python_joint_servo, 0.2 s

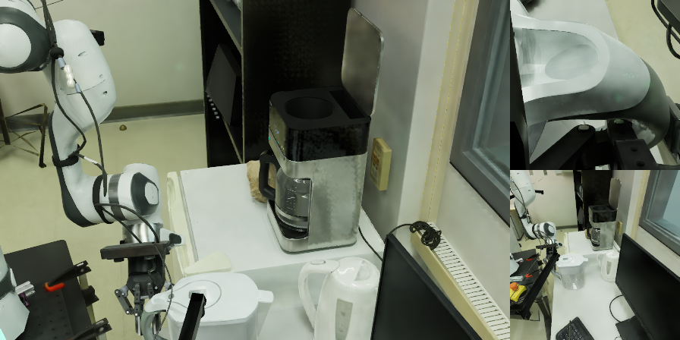R joints 14 14 -18 -156 -65 135 -1, 295 -155 36, -20 -68 -70, -89 43 -17, 26. Camera 130 -1089 1005, 34 78 -53, 92 -40 0
arm.servo_j([0.252, 0.241, -0.318, -2.719, -1.142, 2.353, -0.019])
arm.gripper.move(0.026)

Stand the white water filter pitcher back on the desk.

arm.servo_j([0.247, 0.246, -0.321, -2.718, -1.156, 2.355, -0.003])
arm.gripper.move(0.000)
